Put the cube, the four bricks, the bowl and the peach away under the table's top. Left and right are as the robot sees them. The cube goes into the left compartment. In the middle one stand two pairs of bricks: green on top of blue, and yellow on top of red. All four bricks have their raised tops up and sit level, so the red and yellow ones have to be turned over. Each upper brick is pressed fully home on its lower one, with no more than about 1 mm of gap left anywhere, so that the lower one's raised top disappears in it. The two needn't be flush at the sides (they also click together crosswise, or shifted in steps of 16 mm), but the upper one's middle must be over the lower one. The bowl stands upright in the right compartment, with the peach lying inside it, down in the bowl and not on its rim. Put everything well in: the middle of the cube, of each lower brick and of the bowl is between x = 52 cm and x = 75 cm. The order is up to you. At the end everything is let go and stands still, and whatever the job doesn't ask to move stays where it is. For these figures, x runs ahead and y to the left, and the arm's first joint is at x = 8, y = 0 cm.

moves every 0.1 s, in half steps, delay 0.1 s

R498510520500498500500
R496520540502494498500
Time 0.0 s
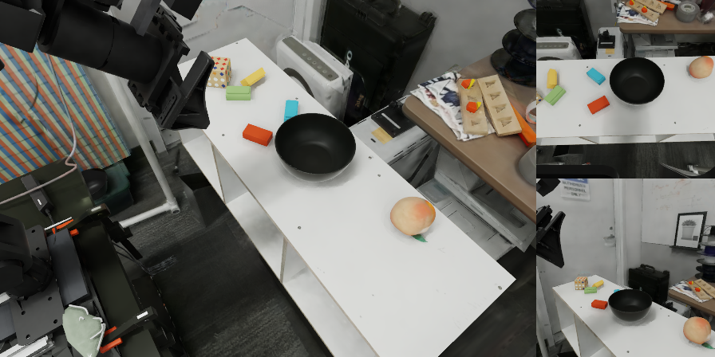C556 R472585337559569542557502418075

R493534564504488498500
R494550576504484498500
R496560568502486502500
R498566570502486502500
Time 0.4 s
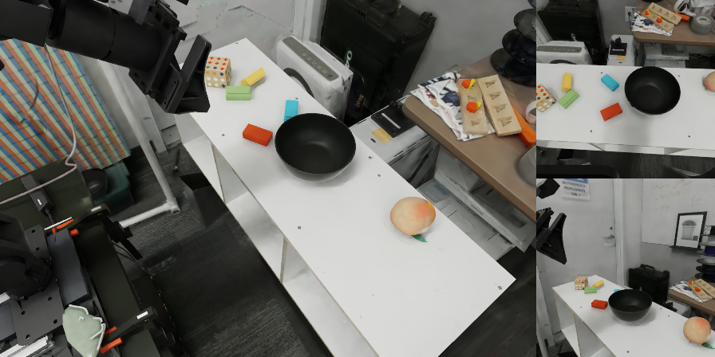C556 R470587348557566550565502424075

R498562574504484500500
R495562582506480499500
R495550562506484499500
R497550562506484499500
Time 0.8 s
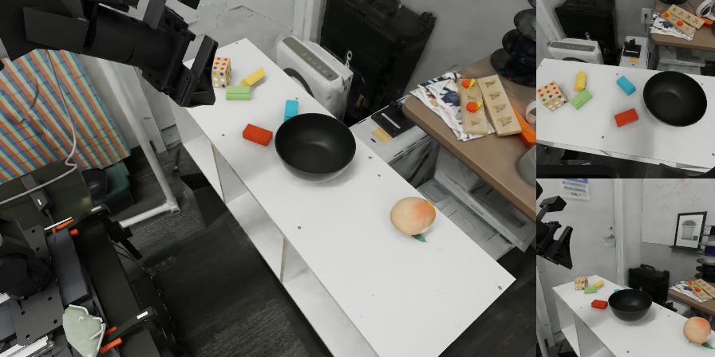C556 R469593357554564555571502429075

R494552570506480499500
R490560585506474499500
R489556565502478500500
R487558563502478500500
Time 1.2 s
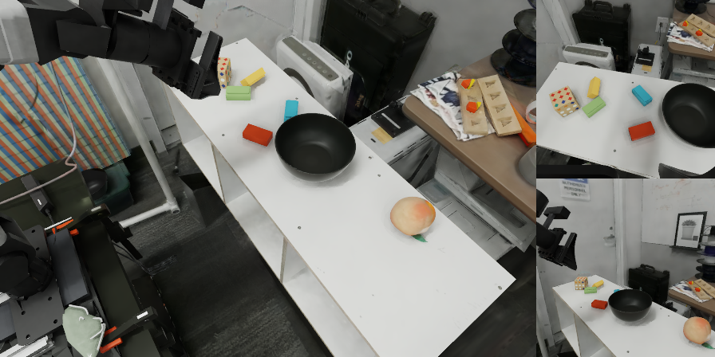C556 R469599369549560564578503437075

R489554565504478496500
R487562581504474496500
R485560561502478498500
R485560561502476498500
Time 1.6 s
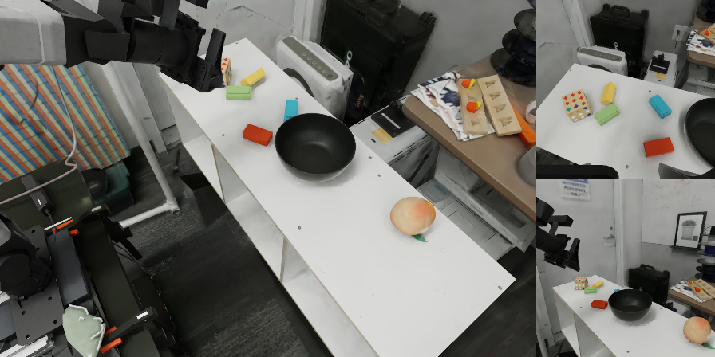C556 R468603378544557569583503444075

R487554565502476496500
R485558581504472496500
R485552563502476498500
R486542567504476496500
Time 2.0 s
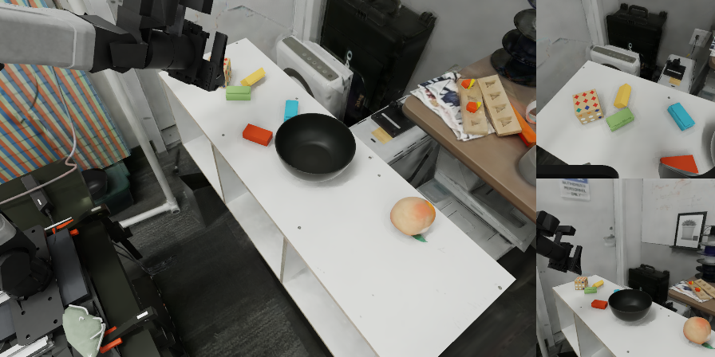C556 R466613389536556575589503455075

R492530574509476493500
R492534592511472491500
R488534571509476495500
R486540567506476497500
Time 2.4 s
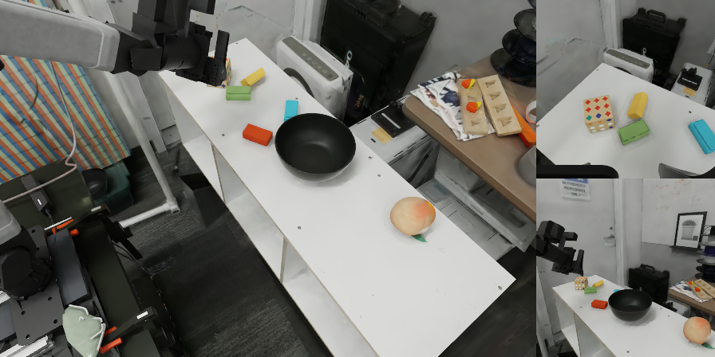C556 R465616398530552580593502463075

R486538567507476495500
R490538575507474495500
R485536559504478496500
R485534549502480496500
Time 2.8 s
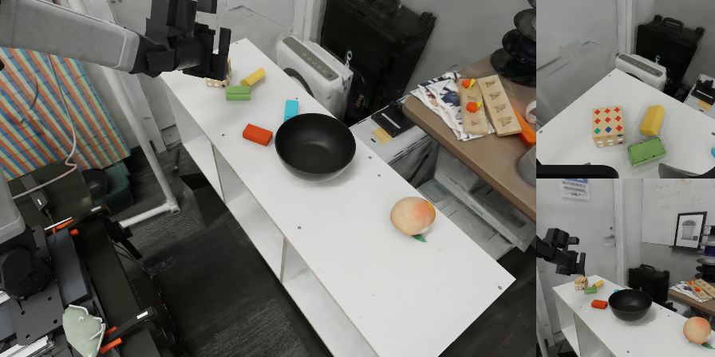C556 R465620408523549584596501473075

R487532541502484498500
R489530541502486498500
R488534535502488500500
R487534525500490500500
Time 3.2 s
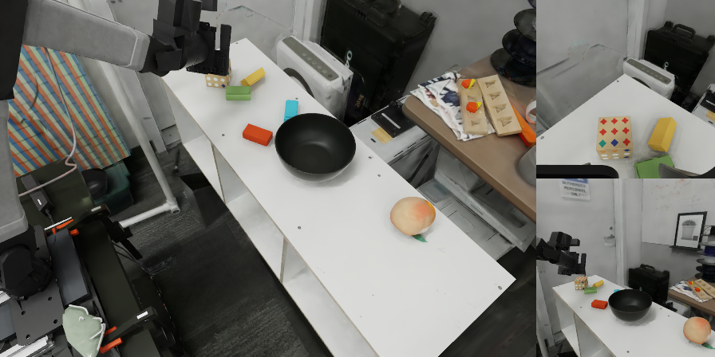C556 R464622414519546587598500479075

R488534521498492500500
R490532521498494502500
R489530523498494502500
R490532521
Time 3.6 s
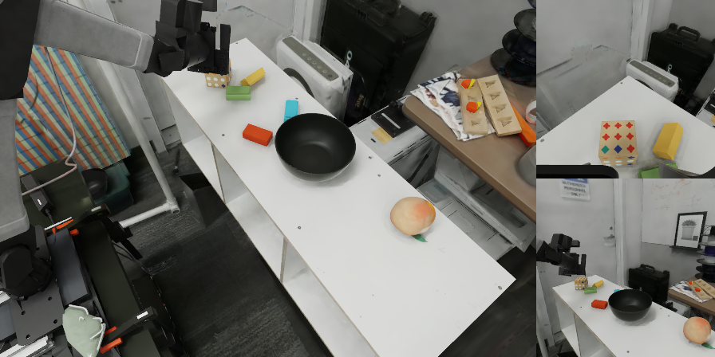C556 R464624417517546587598499481075

R490534517
R491534511
R491532507
R492530503
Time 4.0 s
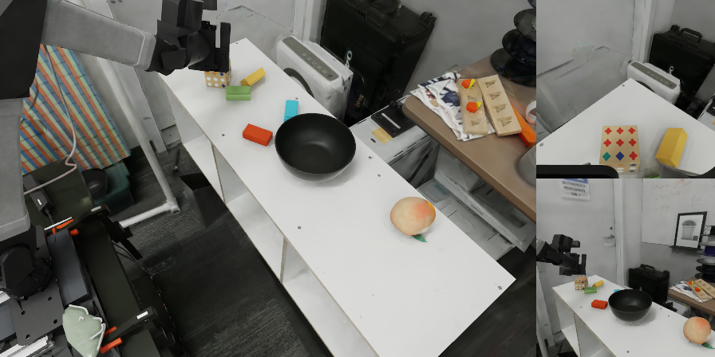C556 R463624419516545588598499482075

R494528503
R492526501
R494516501
R496506502
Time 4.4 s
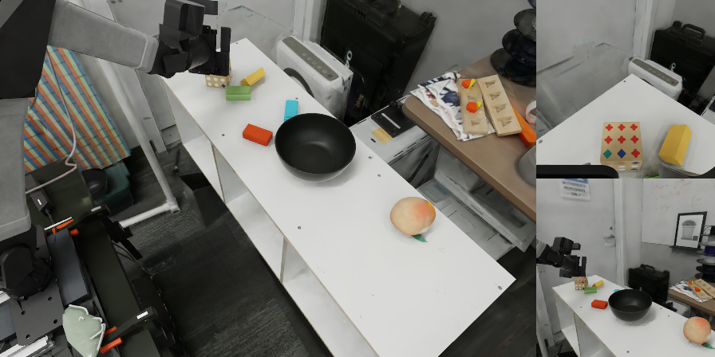C556 R463628419515547587598500483075

hold
hold
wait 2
R503510512
R505520525
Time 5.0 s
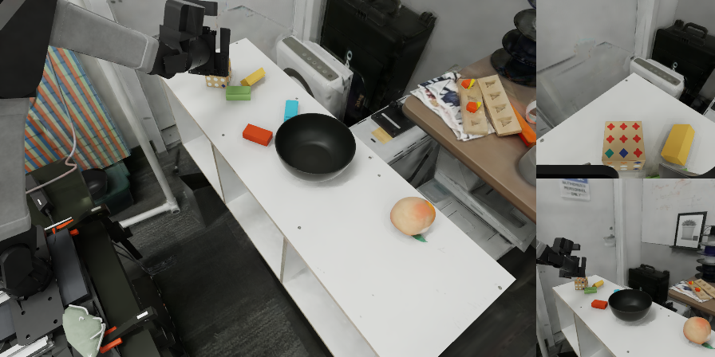C556 R462628420515547587599500483075

R507528529
R503530525
R502524516
R505516513500500498500
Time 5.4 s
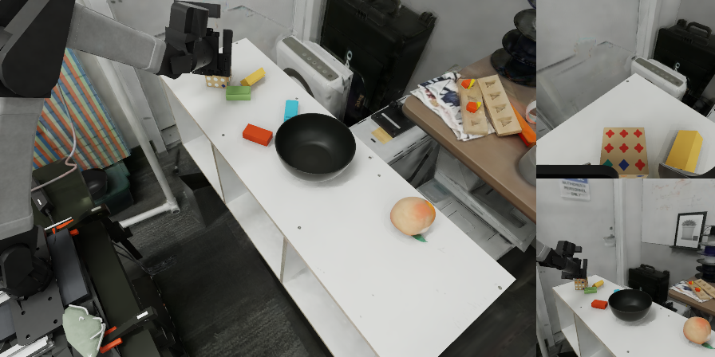C556 R463632424514547587599500485075

R507510513
R507510513
R507512513
R505514513
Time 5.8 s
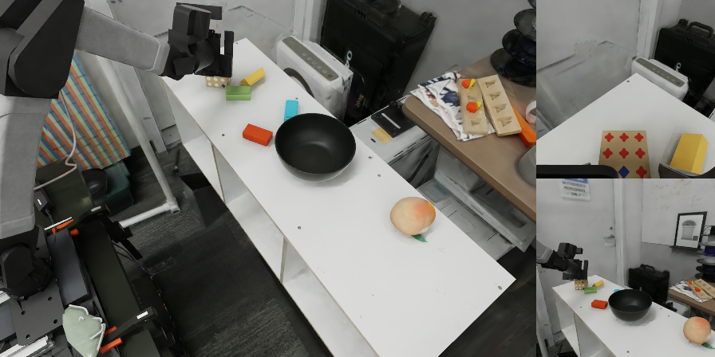C556 R463634426513546588599500485075

R505516511
R505514511
R505514511
R507514511
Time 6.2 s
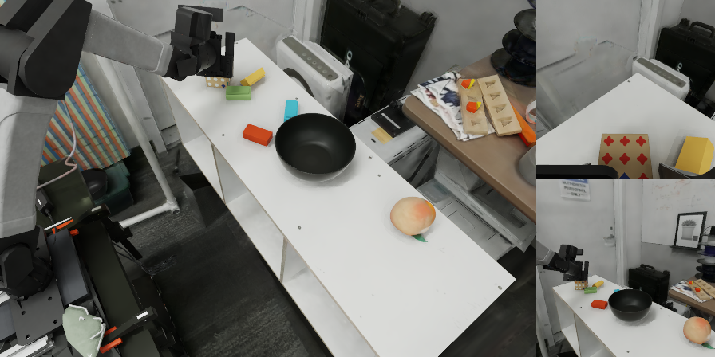C556 R463636429513546588599500486075

R507514511
R507516511
R507516511
R507516511
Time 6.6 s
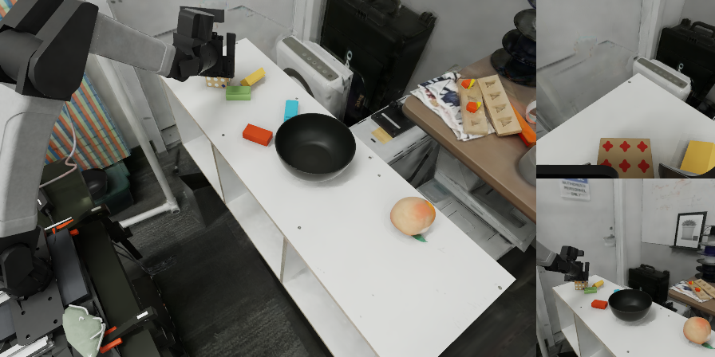C556 R463638430513546588599500486075

R505512507
R506508503
R506506499
R508504499
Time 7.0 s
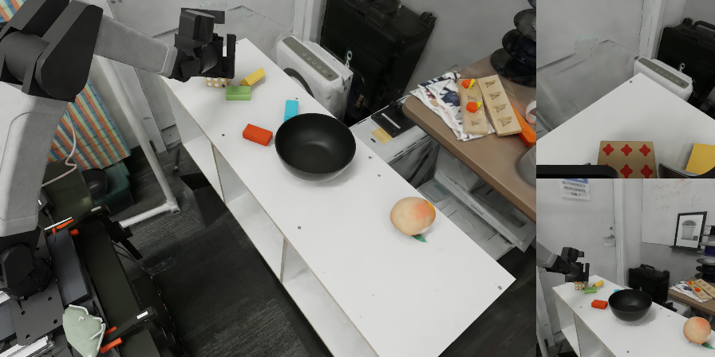C556 R463639432512546588599500486075

R508504499
R508504499
R506504499
R504504498
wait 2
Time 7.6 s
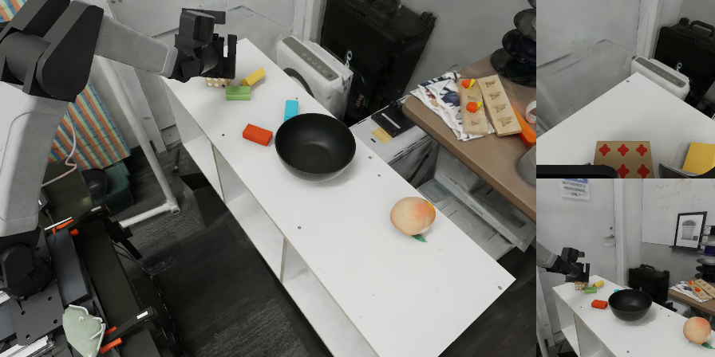C556 R464639432514546587599499485075

hold
hold
R498500498500498502460
R498500500500498502460
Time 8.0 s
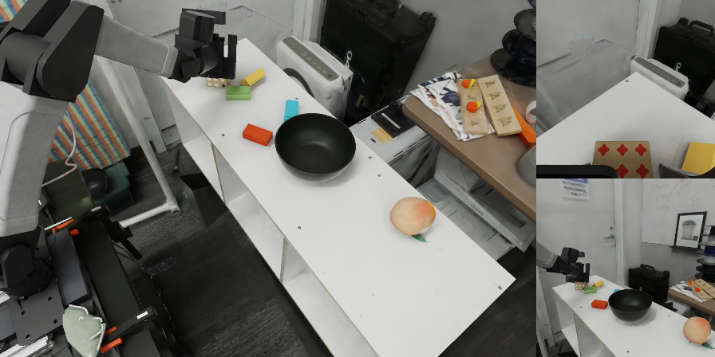C556 R464639432514546587599499485068

R498500500500498502460
R500500498500498500460
R500500498500498500460
R500500498500498500460
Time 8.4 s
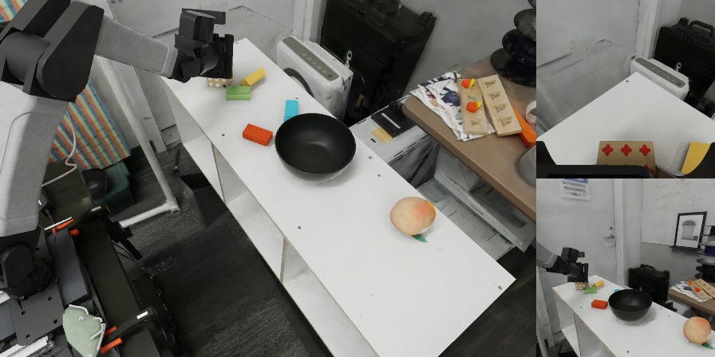C556 R464639432514546587599499485054

R498478498
R496454498
R480444478498500502490
R462432458498502504490
R449434436496506504490
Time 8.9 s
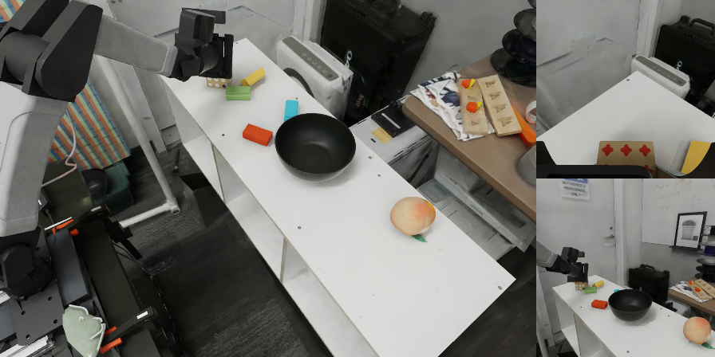C556 R463639430514548587599499485054

R439436433496508502490
R439442435498510500490
R441456433496512500490
R445468430496514502490
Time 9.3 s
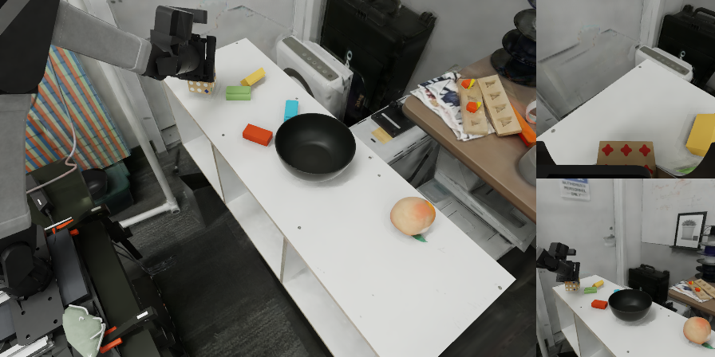C556 R451635418513554583599501484054

R451470430496516500490
R469466450500514498490
R469466452502514496490
R465472450502514496490
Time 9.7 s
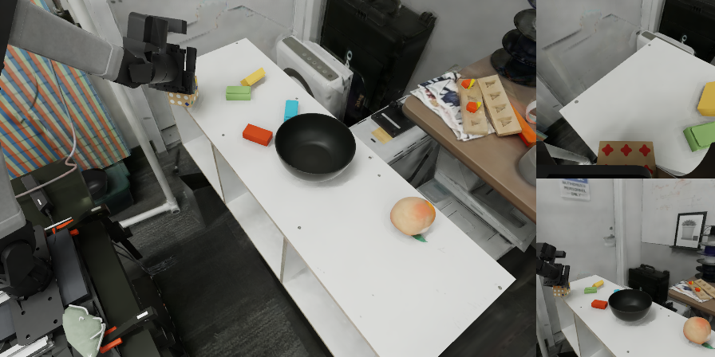C556 R444636409515559580598502481054

R455480435500516498490
R465476454502512498490
R470484460504514496490
R474494461507516495490
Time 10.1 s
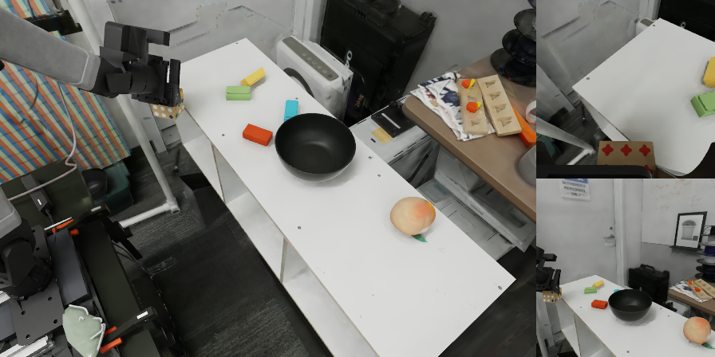C556 R436638399517563576597501477054

R467510450505516494490
R472530461502516496490
R486538480507516495490
R500538498509518493490
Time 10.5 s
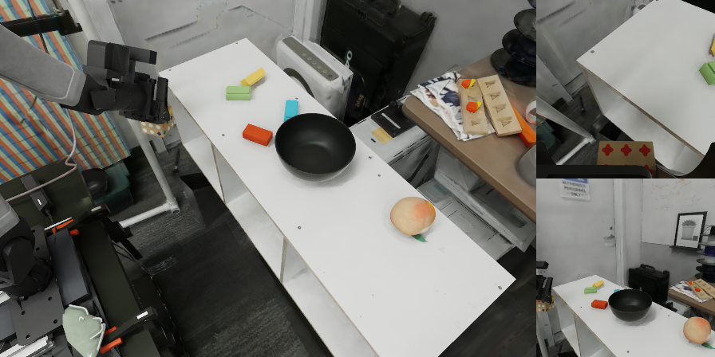C556 R429645391520566572596500473054

R509556507509518493490
R513570510507518495490
R519572514506516497490
R517544514509514495490
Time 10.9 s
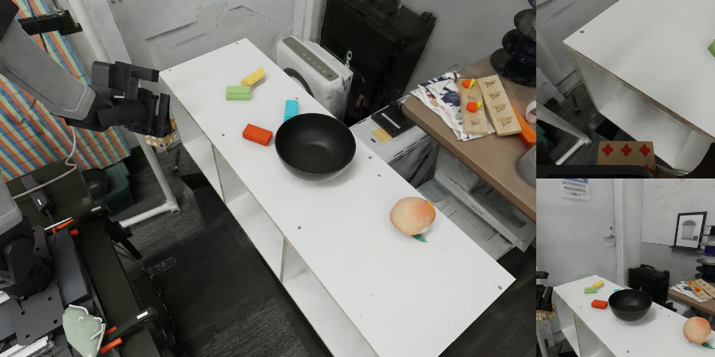C556 R429660391525568569595498468054

R517534524513512495490
R520530538519514492490
R519544542519514492490
R513532530515512494490
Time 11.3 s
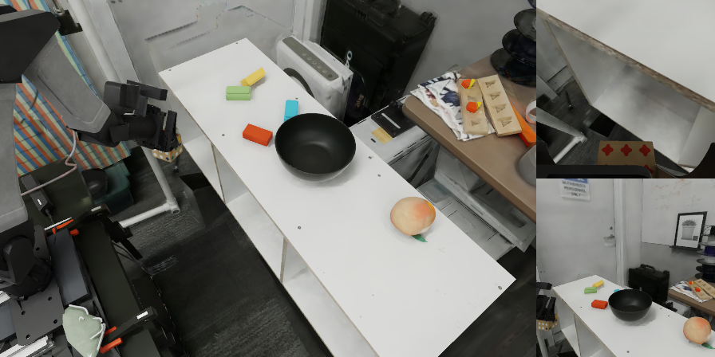C556 R430670391528568568593497464054

R511536523513512493490
R511538527517512494490
R512550534519514492490
R509536523515512494490
